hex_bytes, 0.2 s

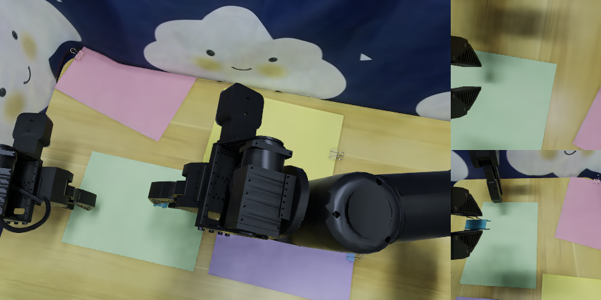R -93 559 91, -53 84 9, 83 54 -15, 21. L -294 710 105, 1 100 -3, 100 -2 -5, 29. Camera 793, 0 96 29, 100 0 0

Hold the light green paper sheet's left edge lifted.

7F17FD801800800800D307AE79281880E80885EBE2
